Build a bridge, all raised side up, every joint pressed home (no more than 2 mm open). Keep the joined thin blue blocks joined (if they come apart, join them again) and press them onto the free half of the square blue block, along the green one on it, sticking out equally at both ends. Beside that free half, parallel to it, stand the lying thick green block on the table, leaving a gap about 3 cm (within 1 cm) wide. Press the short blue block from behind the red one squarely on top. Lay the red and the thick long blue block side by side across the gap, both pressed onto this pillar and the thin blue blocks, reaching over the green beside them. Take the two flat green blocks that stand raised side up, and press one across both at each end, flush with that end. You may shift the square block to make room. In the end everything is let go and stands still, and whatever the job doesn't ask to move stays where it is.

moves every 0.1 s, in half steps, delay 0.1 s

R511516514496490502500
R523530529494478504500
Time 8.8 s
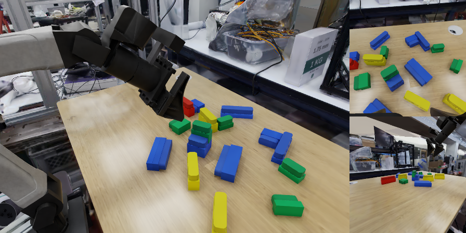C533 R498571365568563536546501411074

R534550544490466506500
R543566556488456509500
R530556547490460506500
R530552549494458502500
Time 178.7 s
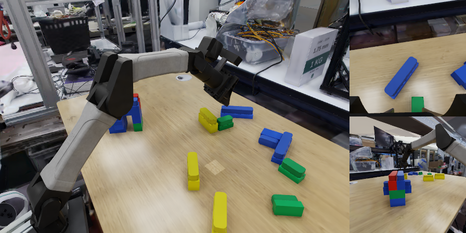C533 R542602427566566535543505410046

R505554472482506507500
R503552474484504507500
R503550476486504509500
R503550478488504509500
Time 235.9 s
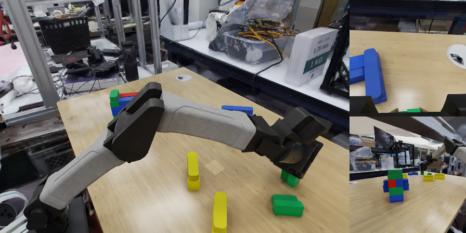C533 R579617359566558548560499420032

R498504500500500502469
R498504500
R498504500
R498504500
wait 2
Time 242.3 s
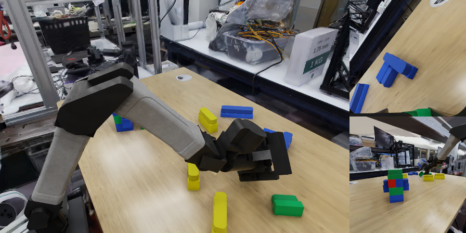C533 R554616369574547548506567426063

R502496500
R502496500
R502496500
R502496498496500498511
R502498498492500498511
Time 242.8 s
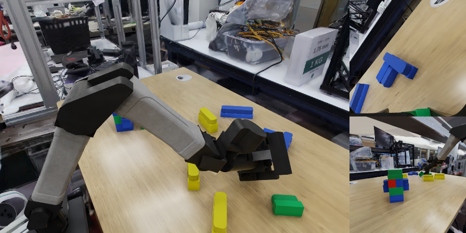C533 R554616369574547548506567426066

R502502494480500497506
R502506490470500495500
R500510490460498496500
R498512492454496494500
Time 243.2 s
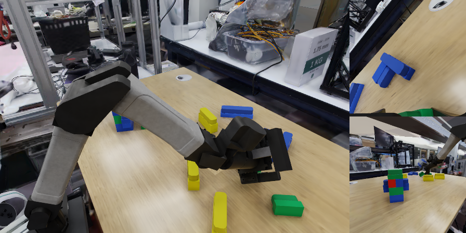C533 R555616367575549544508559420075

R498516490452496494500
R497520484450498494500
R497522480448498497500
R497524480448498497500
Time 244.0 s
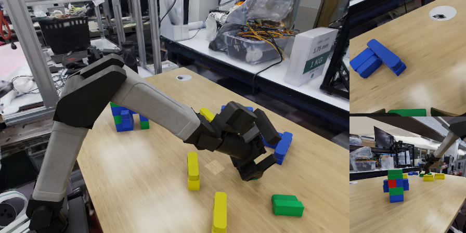C533 R554620365577559523516518403075

R499518484468500500500
R499516488474500499500
R502514492484500501500
R500514496490500502500
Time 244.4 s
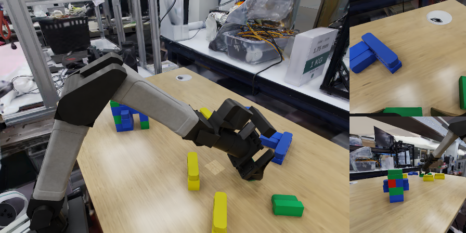C533 R553621363579560516517503402075

R500514498494500502500
R500514500
R498514502
R498514502
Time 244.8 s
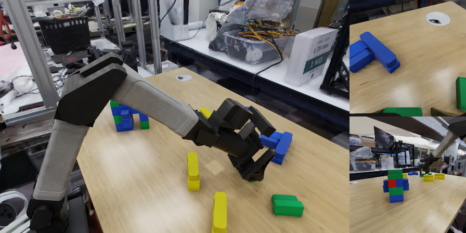C533 R554621362579560514517500401075

R498514504
R498516502
R498516500
R498518498
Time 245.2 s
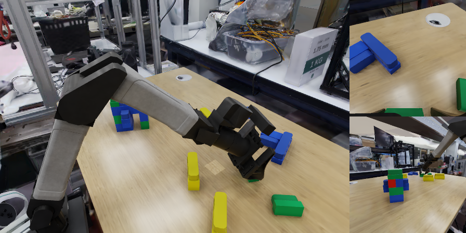C533 R554621363579560514517500402075

R498516498
R498510498
R498508498
hold
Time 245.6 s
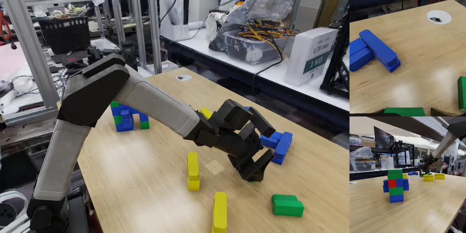C533 R553623363578561514517500402075

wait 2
R494502500
R490504502
R488506503
R488506503
R490504502
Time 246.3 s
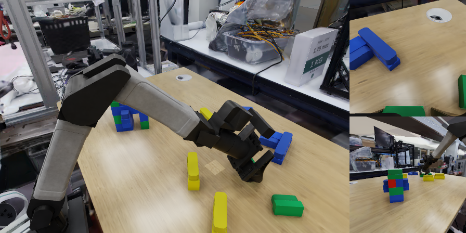C533 R553624362578562513517500402075

R494498502
R496496504
R496496504
R500490504
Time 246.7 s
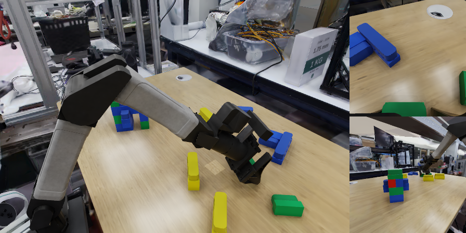C533 R552625363577562513518499402075

R502488502
R504488500
R504488500
R502490498
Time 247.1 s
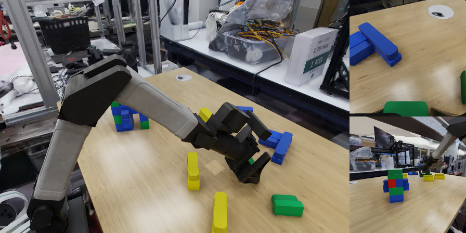C533 R552625363578562514518499402075

R502490498
R502490498
R502492500
R500494498
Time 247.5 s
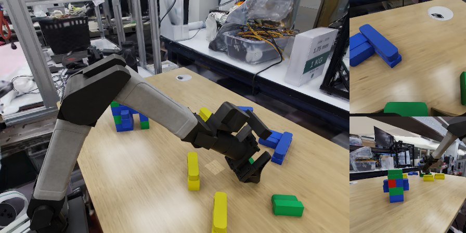C533 R552624363578561514518499402075

R500498498
hold
hold
R500502498500500500460
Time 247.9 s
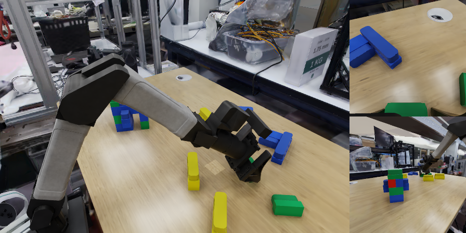C533 R552624363578561514518500402075

R500502500500500500460
R500502500500500500460
R500502500500500500460
R500502500500500500460
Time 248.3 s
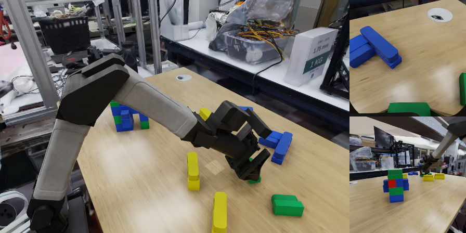C533 R552624363578561514518500402059

R500502500500500500460
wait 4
R498476502
R498452506
R486432533502502504490
R477418563504502506490
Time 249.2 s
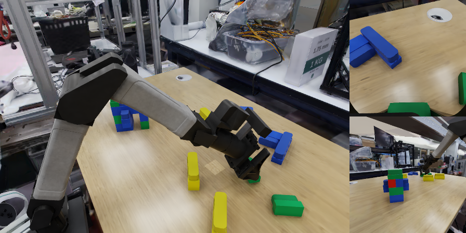C533 R551622363578561513517500402059

R470428586504502508490
R458450594504502510490
R450476582501504514490
R460496544499508516490
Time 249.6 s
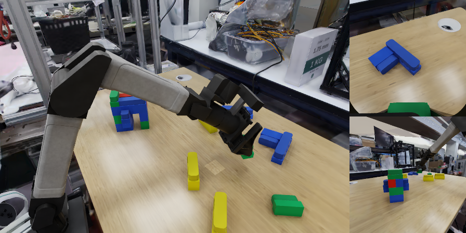C533 R546611379577562517519503402059

R462492540499508514490
R460484546499510512490
R455480560498508510490
R464482552498506508490
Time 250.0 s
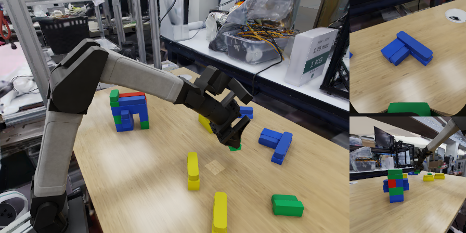C533 R540610386574566514515504401059

R458482552500504508490
R454484546498508508490
R448480553498508508490
R462480540498508506490
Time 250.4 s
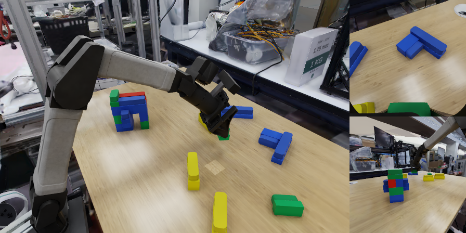C533 R534608394572568514515504401059

R456476546498506504490
R450476544498508504490
R442476549496508506490
R456478538496506504490
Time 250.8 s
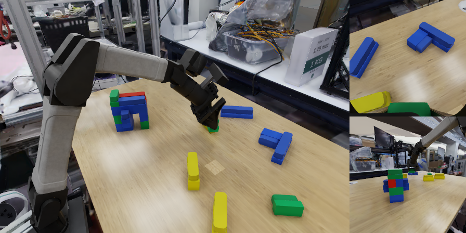C533 R527606402571569513513504401059

R452476538498506504490
R448478535496508504490
R436478539494508504490
R451478530496506502490
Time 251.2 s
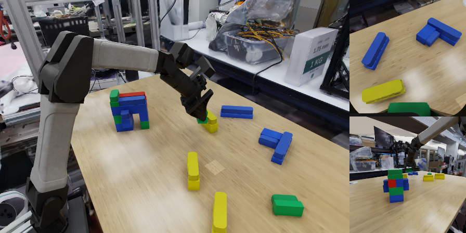C533 R519602410570570512512504401059

R446480533496504502490
R443480527494506502490
R435472531494508500490
R453474524496506498490
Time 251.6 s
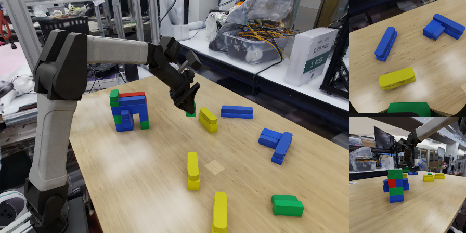C533 R510599416570570511511504401059

R445478525496504498490
R439480519494506498490
R429472523494506498490
R449470520496506496490
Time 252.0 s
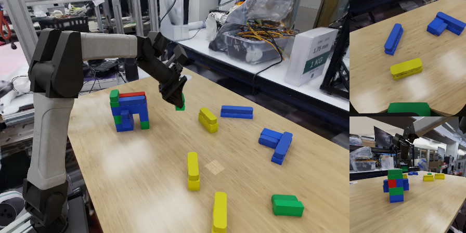C533 R500596422571570510511503401059

R445470521498504496490
R441474513496506496490
R431472513494506494490
R448474510496504496490
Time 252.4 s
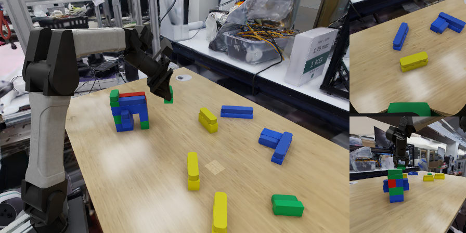C533 R490591426573568510511503401059

R443472513498502494490
R442476507496504494490
R440472503496504492490
R448470504498504492490
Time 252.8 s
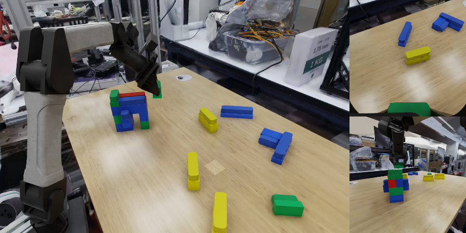C533 R480587429575566510511503401059

R452486504498502492490
R464498498496502492490
R470504495496502494490
R474508495496502494490
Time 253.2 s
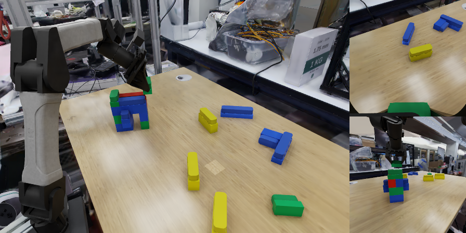C533 R473585432577563512512504401059

R478510493496502496490
R480508493
R482506493498502496490
R482504493
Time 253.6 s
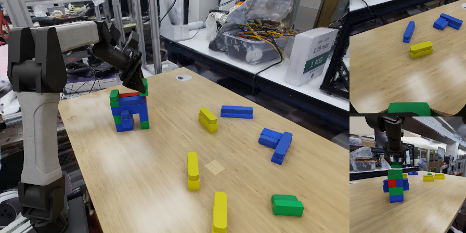C533 R469587432578562511512503401059

R480502495498500494490
R484498497
R490494496
R496492496
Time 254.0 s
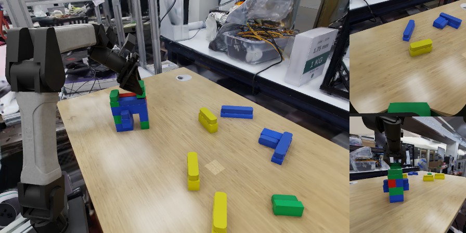C533 R466588432579561511512502401059

R500490494
R500492494
R500492496
R498494496
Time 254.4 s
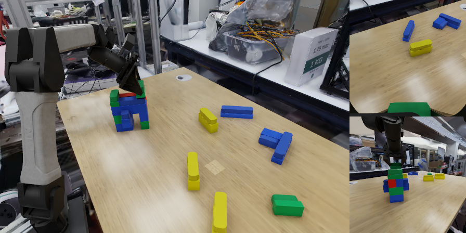C533 R466588432579560511512502401059

R498496498
hold
hold
hold
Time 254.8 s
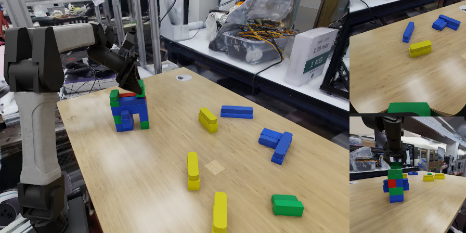C533 R466587432579560511512502401059

hold
hold
hold
hold
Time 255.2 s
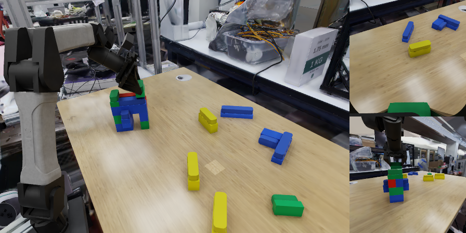C533 R466588431579560510512502401059

R500504502498500500490
R500510504
R500514504496500500490
R500514504
R500514504
R500514506
R502514504
R502514504
R500512506
R500512506
R502512504
R500510502
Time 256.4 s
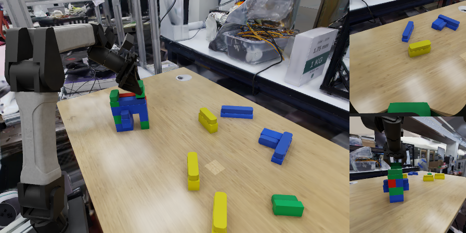C533 R466588431579560510512501401059

R500506500
hold
R500508502498500500490
R500514502496500502490
R500514502
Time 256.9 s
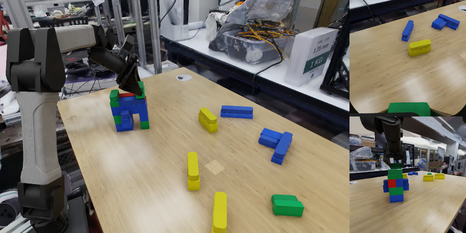C533 R466590432579560509512499401059

R500514502496500502490
R500512502
R500512502496500502490
R500514500500500500490
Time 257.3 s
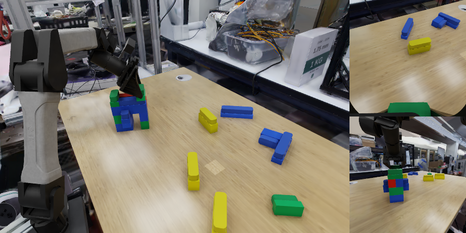C533 R466592432579561507512497401059

R500518500
R500516498506500500490
R498518498
R498516496
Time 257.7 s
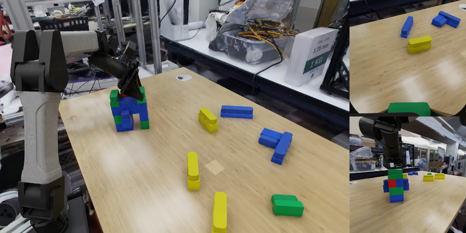C533 R466595432580560507511497401059

R496510496
R496514494
R496518494
R494520494
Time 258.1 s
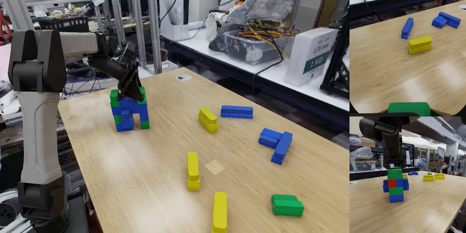C533 R466595432581559508511498401059

R494520494500498506490
R496514494498498506490
R496508496498498508490
R498502496498498508490
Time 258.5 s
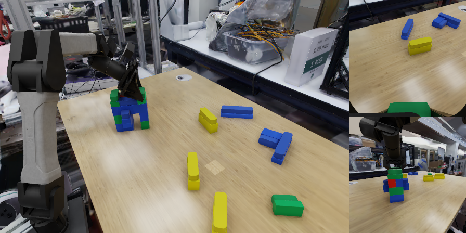C533 R467595432581558508511499401059

R498498498498498508490
R496498498498498508490
R496498498500498506490
hold
hold
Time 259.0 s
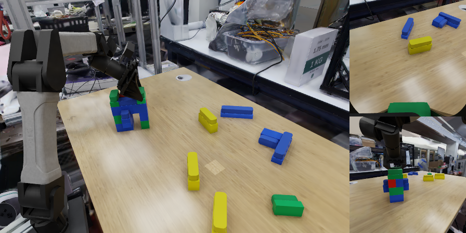C533 R466595432580559508511498401059

R498500498500498506516
R498500498500498506516
R498500500500498504516
hold
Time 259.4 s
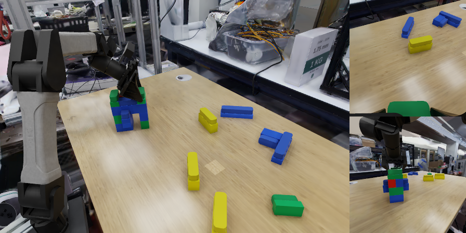C533 R466595432580560509512499401075

hold
hold
hold
R502496498
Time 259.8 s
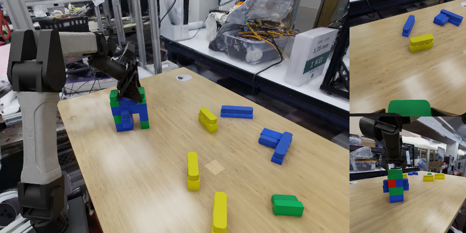C533 R465595432579561509512499401075

R502496498
R502496498
R502496498
R502496500
R502496498
R502496498
R502496500
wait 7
R498490498500502498500
R494484498500502494500
R490476498
R486470501
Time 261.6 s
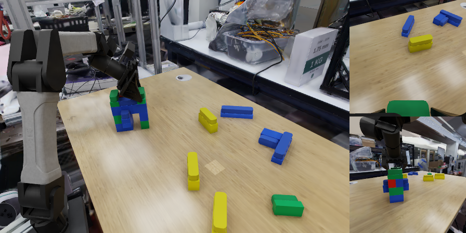C533 R466595431579561508512498401075

R482464499
R474462499
R466452496
R462442494
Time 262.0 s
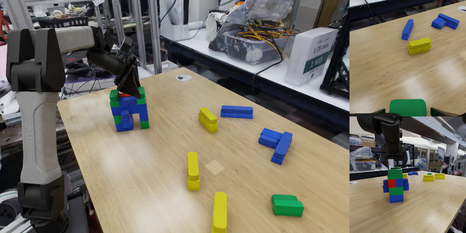C533 R464589432580560509512499401075

R460436492
R457442490494502498500
R457454486490502498500
R459468484484502499500
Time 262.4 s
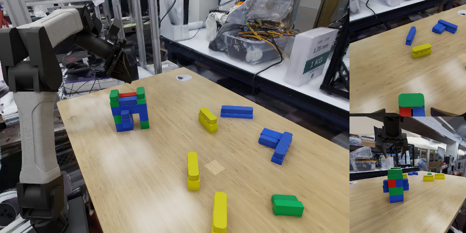C533 R458574432580559513512506401075

R471500483480504499500
R483520487480504499500
R492532492482504497500
R494534500484504497500
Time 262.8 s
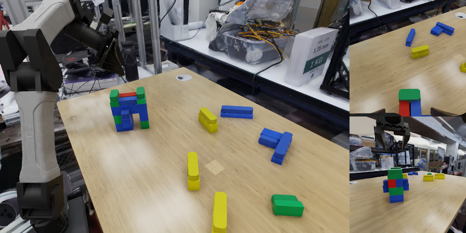C533 R454568430580559512513503401075

R494530506488504497500
R494528510490504496500
R494526510492502498500
R494514506
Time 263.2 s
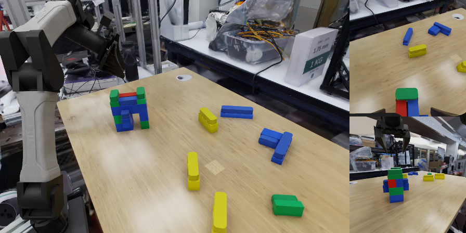C533 R454571430580559510512500401075

R498498502
R500492498
R502492498
R500494498
